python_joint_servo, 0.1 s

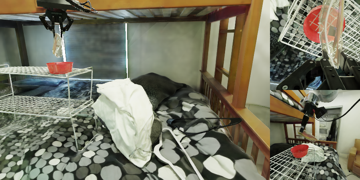R joints 43 -6 -6 -106 17 116 -42, 445 403 507, 4 38 -92, -96 28 8, 25. Camera 222 -485 515, 56 77 -29, 81 -59 -1
arm.servo_j([0.745, -0.112, -0.108, -1.857, 0.302, 2.016, -0.738])
arm.gripper.move(0.025)

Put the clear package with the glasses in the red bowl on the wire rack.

arm.servo_j([0.756, -0.080, -0.100, -1.800, 0.333, 2.047, -0.743])
arm.gripper.move(0.001)
